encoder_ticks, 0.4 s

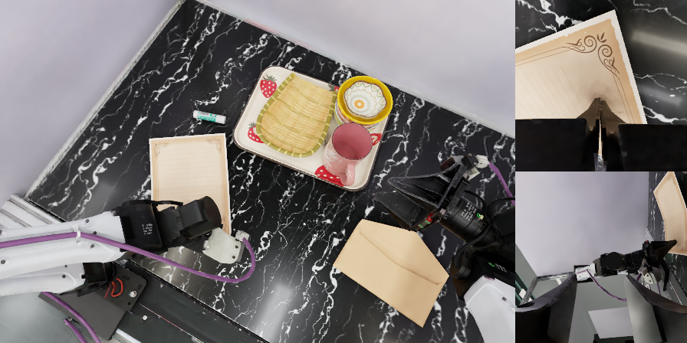R joints 1 108 60 35 -77 89, 382 -125 229, 20 98 -4, -18 0 -98, 50. L joints -42 74 31 -27 -4 39, 193 180 23, 31 -18 -93, -94 -19 -28, 0. Camera 148 1 766, 28 15 -95, 47 -88 0
2055,3272,2735,2442,1170,3058,50,1568,2886,2397,1746,2002,2492,0

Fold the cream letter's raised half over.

2055,3272,2735,2442,1170,3058,50,1576,2887,2386,1742,2022,2492,0
